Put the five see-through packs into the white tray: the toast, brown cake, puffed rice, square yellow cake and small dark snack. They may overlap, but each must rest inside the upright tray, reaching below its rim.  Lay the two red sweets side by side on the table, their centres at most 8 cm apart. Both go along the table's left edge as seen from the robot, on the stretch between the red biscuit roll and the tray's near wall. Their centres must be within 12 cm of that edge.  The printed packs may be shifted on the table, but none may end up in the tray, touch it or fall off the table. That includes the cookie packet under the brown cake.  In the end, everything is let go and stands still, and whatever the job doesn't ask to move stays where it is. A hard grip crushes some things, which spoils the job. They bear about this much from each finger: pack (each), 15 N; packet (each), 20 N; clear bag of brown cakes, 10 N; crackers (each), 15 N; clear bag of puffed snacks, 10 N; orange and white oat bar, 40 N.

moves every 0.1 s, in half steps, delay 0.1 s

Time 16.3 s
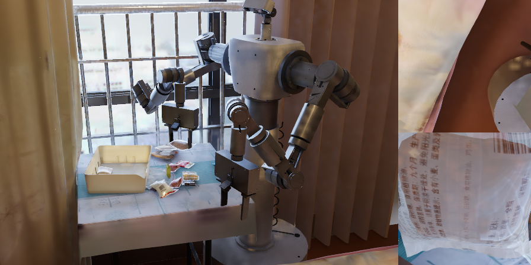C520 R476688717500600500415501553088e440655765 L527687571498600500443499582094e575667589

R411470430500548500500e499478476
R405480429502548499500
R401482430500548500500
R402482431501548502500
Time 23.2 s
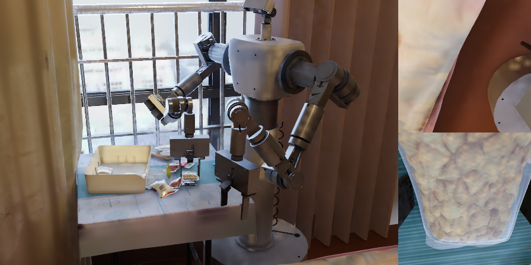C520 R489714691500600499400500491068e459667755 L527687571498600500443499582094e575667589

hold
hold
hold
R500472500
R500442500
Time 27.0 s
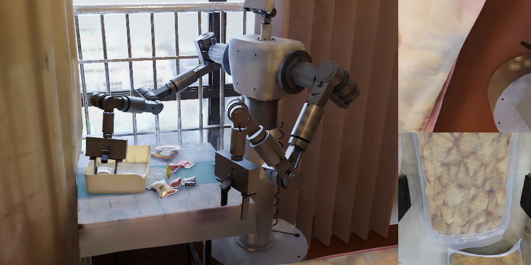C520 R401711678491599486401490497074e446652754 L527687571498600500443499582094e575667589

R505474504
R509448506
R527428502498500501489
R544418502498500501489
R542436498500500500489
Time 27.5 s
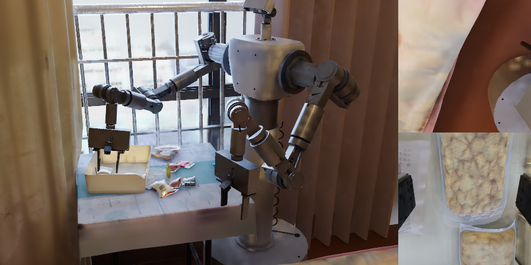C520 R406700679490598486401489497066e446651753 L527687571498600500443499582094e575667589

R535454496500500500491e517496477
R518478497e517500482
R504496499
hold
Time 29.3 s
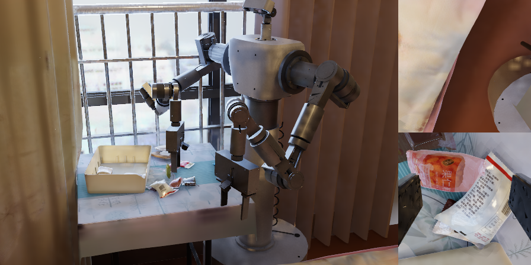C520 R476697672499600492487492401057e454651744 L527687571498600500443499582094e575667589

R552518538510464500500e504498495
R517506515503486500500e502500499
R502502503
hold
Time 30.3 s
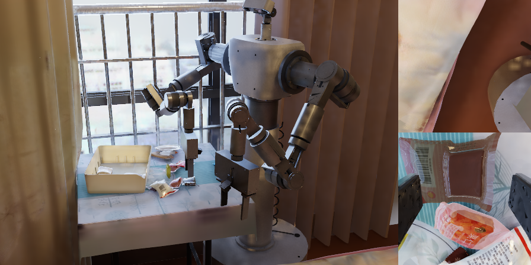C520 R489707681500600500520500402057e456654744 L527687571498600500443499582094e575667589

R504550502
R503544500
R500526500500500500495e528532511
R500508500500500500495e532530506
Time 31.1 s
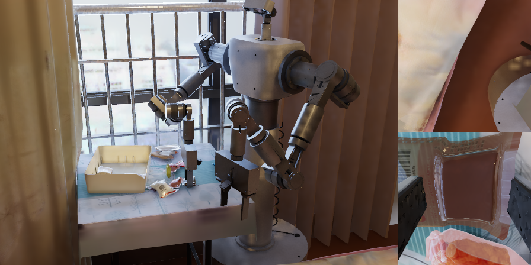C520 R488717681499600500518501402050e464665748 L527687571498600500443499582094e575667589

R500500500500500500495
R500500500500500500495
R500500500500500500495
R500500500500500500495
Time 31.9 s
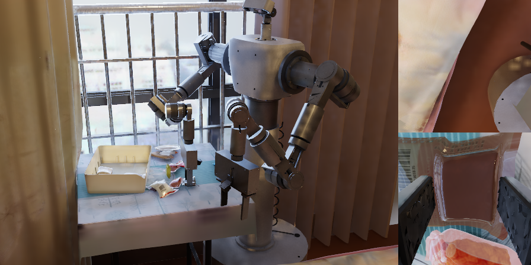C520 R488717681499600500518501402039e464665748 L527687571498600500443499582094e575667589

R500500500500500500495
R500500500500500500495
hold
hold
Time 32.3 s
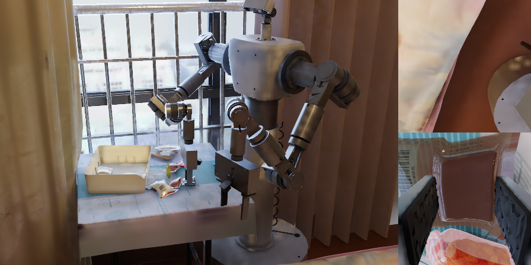C520 R488717681499600500518501402034e464665748 L527687571498600500443499582094e575667589

hold
R499448496e484470482
R499350496e458410449
R498334501e456398446
R500418503e481448475
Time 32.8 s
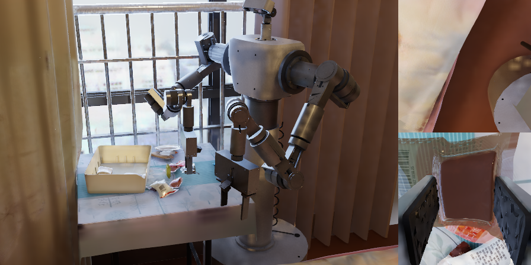C520 R489703681500600501518501402033e460657743 L527687571498600500443499582094e575667589

R500484500
hold
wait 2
R474494509501510502500
R452488519502518503500
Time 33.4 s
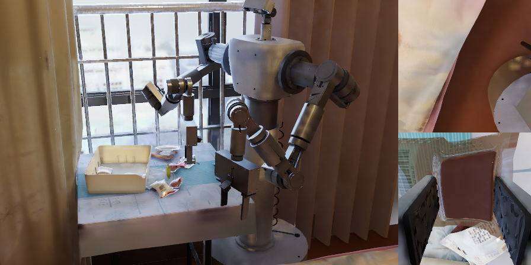C520 R488692681499600500518501402033e457650740 L527687571498600500443499582094e575667589

R424484533504528505500e484510522
R405482540505536506500e479512529
R397486543506540505500
R397490543506542505500
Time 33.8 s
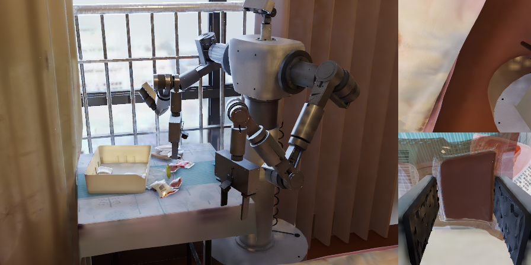C520 R472689688496600504495504400033e453651745 L527687571498600500443499582094e575667589

R392494547506542508500
R394496546506540508500e471504535
R394498546505542506500e475504534
R396500544505542506500
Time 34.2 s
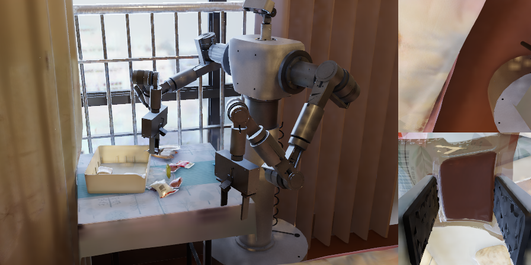C520 R449687697493599510464507407033e445650753 L527687571498600500443499582094e575667589

R394500546505540506500
R394500546505540506500
R394500546506542505500
R396498544506540505500e482486516
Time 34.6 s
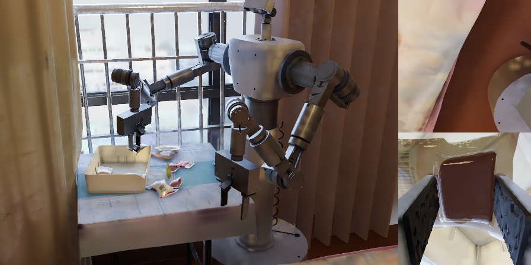C520 R426688708493598517437509423033e438648760 L527687571498600500443499582094e575667589

R402514542506542508500e491496512
R408534540506548508500
R436566529504528505500
R461594518
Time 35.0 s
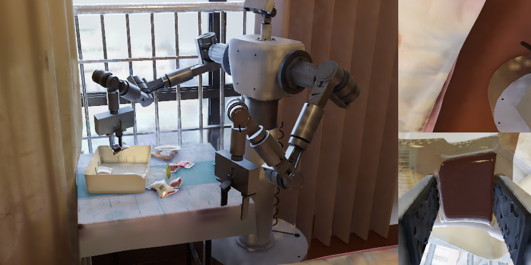C520 R405693716494597523416507447033e435647763 L527687571498600500443499582094e575667589

R483588508
R498574504e528542501
R501556502e529534495
R504548499
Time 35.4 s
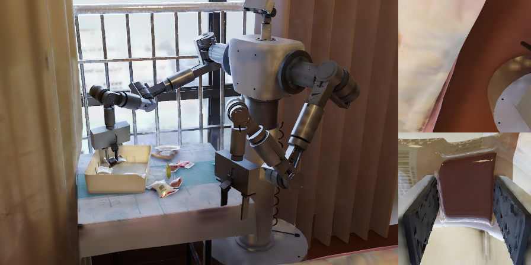C520 R401710718494597524415507448033e438653766 L527687571498600500443499582094e575667589

R502524499
R500504500
hold
hold
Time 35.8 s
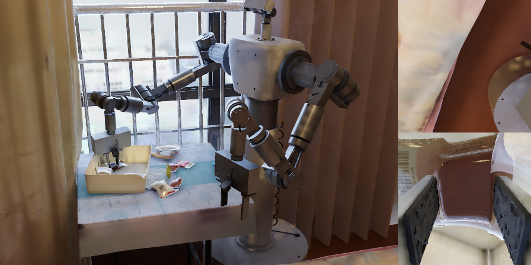C520 R402714718494597523415507448033e440656766 L527687571498600500443499582094e575667589

R500500500500500500509
R500500500500498500509
hold
hold
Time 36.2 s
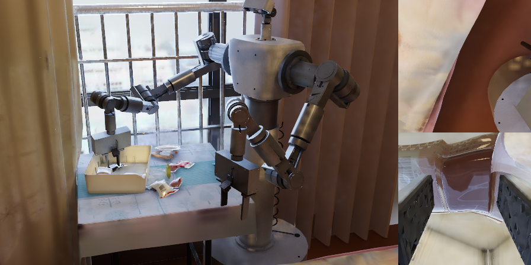C520 R402714718494597523415507448041e440656766 L527687571498600500443499582094e575667589

hold
hold
R504472492
R507442487
R522418483500500500509
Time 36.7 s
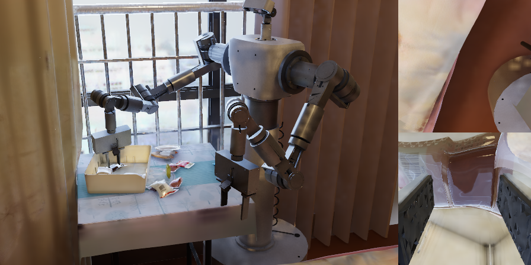C520 R402711718494597524415508448041e440655765 L527687571498600500443499582094e575667589

R539406482500500500509
R538424484500500500507e510484470
R530446490500500500505e514492472
R517472492
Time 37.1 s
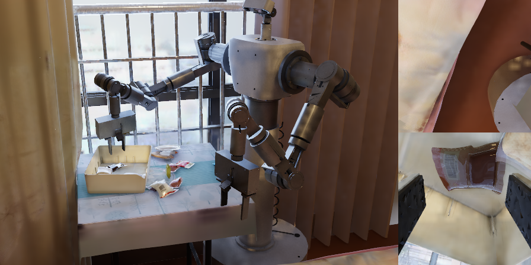C520 R409693714494597524415507448054e440650759 L527687571498600500443499582094e575667589

R505494496
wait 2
R502500499e500500500
R506500491497504502500e502500499
R512500483495508504500e505502496
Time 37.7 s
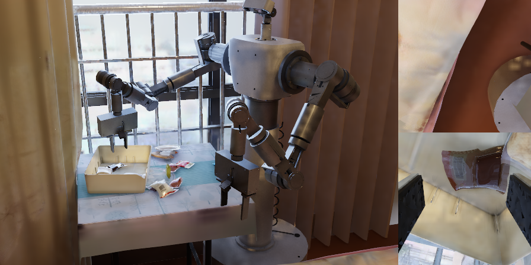C520 R411691713494597524414507449054e441649758 L527687571498600500443499582094e575667589

R521500474495508504500e507500492
R527500469494512505500e507500490
R535500463492516506500e509500488
R540500457491516504500e510500487
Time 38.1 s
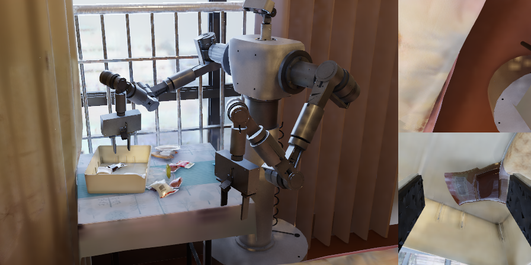C520 R416691708492598520410502457054e442650756 L527687571498600500443499582094e575667589

R546498455491518504500e511500484
R553500454491520504500e513500485
R559500452488522504500e513502485
R566500452487522503500e513502485
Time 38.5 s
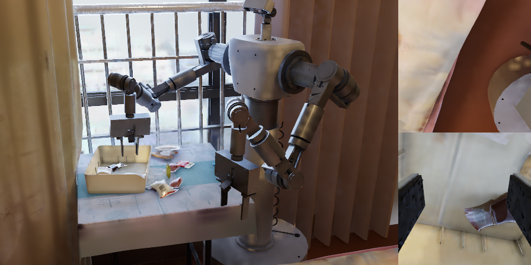C520 R425692699492598515405497469054e444650753 L527687571498600500443499582094e575667589

R569500455488522501500e514500482
R571500458490524500500e515498481
R575502460492522499500e515498481
R578502463492522499500e515500481
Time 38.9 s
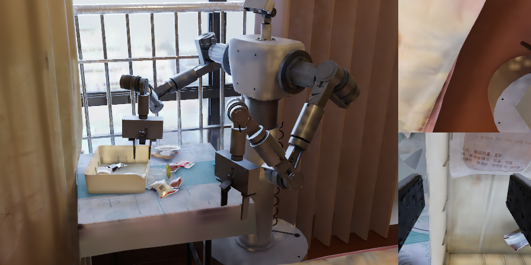C520 R441692688492599507401493491054e447650750 L527687571498600500443499582094e575667589

R575500470492522496500e515500483
R575500476494522495500e513500485
R575502480495520496500e513500485
R569502485495518496500e513500487
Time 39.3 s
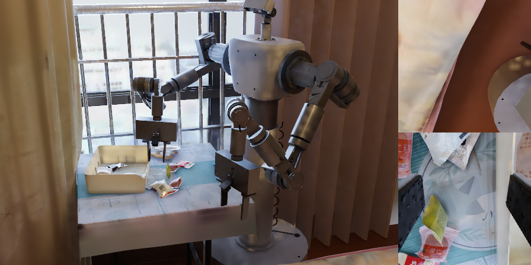C520 R457692682496600503401495509054e451650746 L527687571498600500443499582094e575667589

R562502488496518495500e512500489
R557502492499516496500e512498489
R549502495499512496500e510500490
R538502496498510497500e508500494
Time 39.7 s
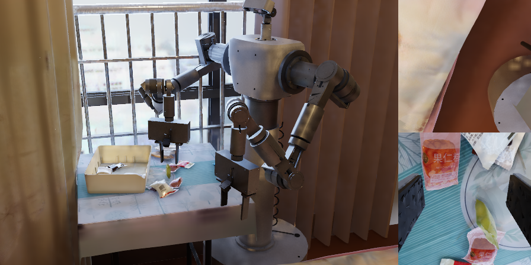C520 R470692680499600501403499522054e453650744 L527687571498600500443499582094e575667589

R526502498499506498500e505500496
R516500498e504498495
R507500500e500498497
hold
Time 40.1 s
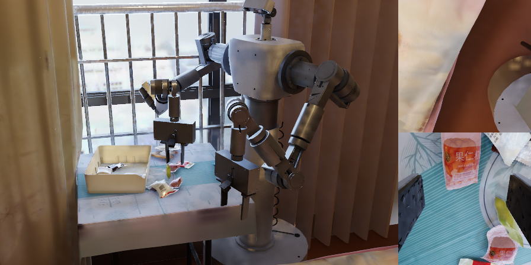C520 R475693679500600500403500526054e454650743 L527687571498600500443499582094e575667589

hold
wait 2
R503524498500502500500
R505548496500504500500
R504556499
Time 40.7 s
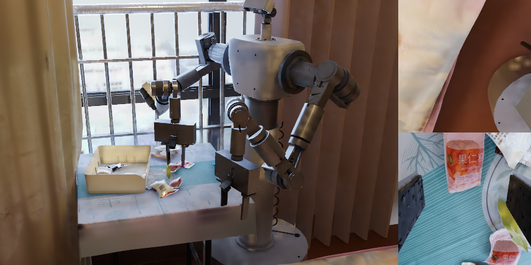C520 R476696679500600500404500526054e455652744 L527687571498600500443499582094e575667589

R503558500e533546513
R500558500e537548512
R498560501
R503554500
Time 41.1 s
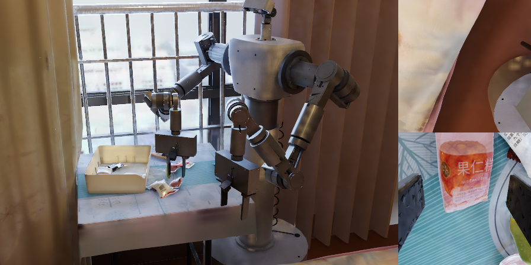C520 R476708679500600500404500527054e460660747 L527687571498600500443499582094e575667589

R500548503
R500526503502500499495
R500510500502500499495e520514500
R500502500500500500494e519512498
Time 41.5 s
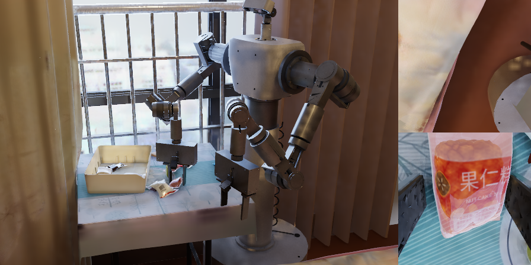C520 R476716679500600500404500527052e462664749 L527687571498600500443499582094e575667589

R500500500500500500494
R500500500500500500494
R500500500500500500494
R500468500500500500494
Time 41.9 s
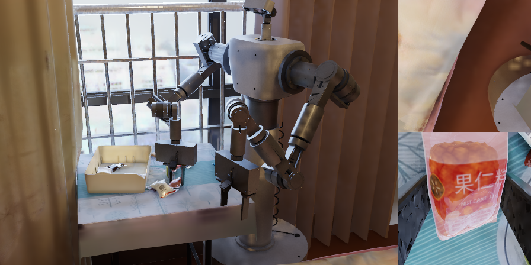C520 R476716679500600500404500527044e463665749 L527687571498600500443499582094e575667589

R500436500500500500494
R500430497498500501495
R499434498
R500464500
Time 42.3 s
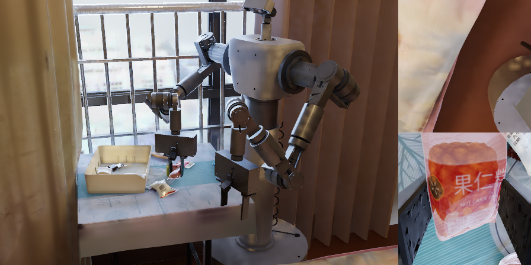C520 R476705679500600500404500528039e462661746 L527687571498600500443499582094e575667589

R500490500e512502493
Re512506496
hold
hold
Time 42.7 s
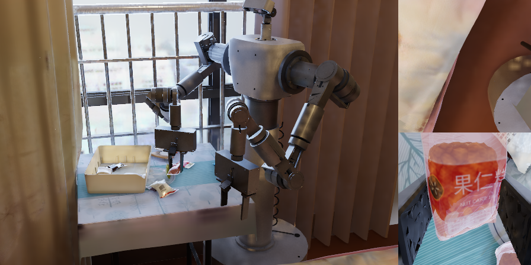C520 R476701679500600500404500528038e462659744 L527687571498600500443499582094e575667589

hold
R503502490497496500500e500496497
R507506467493486500500e493492498
R514512442484474502500e488486497
R523516425476466501500e482486499
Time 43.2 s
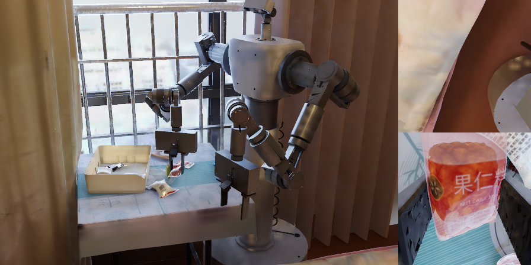C520 R477702676500600497403500523038e462659744 L527687571498600500443499582094e575667589

R531518416474460499500e477482500
R533516415474460499500e478478497
R533512422474464499500e477478500
R530510437477470500500e478480501
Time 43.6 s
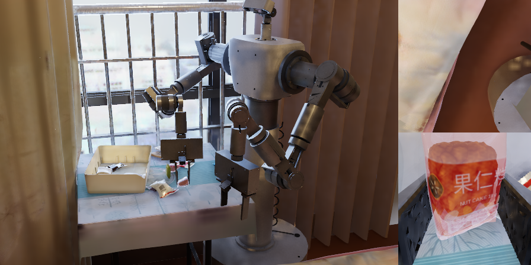C520 R485706656504597477401502490038e457654743 L527687571498600500443499582094e575667589

R524506452482478499500e483484501
R512504473490486500500e492490499
R504502489496494501500e497496500
hold
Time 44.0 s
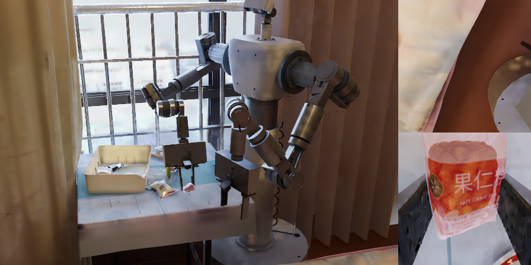C520 R489707647508594467403500476038e454652744 L527687571498600500443499582094e575667589

hold
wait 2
R500514500
R500526500
R501528502e530538507
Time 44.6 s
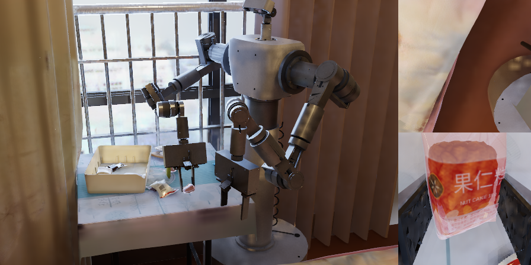C520 R489709647509594466403500475038e455653744 L527687571498600500443499582094e575667589

R500528500e538544506
R501518502502502499509
R503504500502500499509
hold
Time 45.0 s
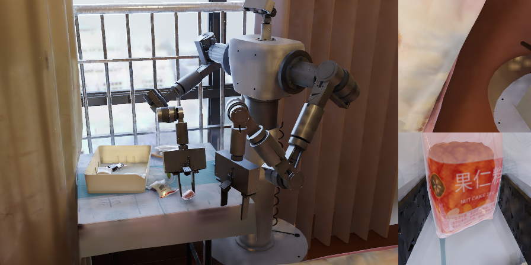C520 R488714647509594467403500476045e459658746 L527687571498600500443499582094e575667589

hold
hold
hold
R497474510
R495446519
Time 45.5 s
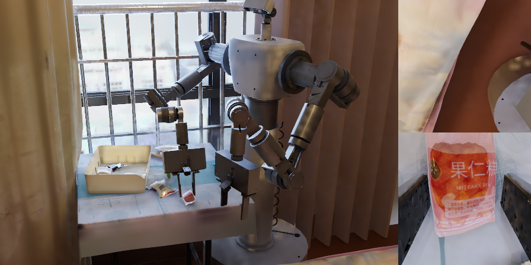C520 R488713648509594467403500475047e459658745 L527687571498600500443499582094e575667589

R489424531500502500506e496500505
R485408539500502500506e498500504
R489424531499500498505
R491448527
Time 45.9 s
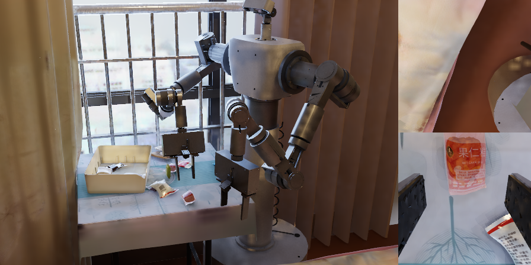C520 R487697654509594467403500475053e457657746 L527687571498600500443499582094e575667589

R495472514e506504498
R498494501e513510497
hold
hold
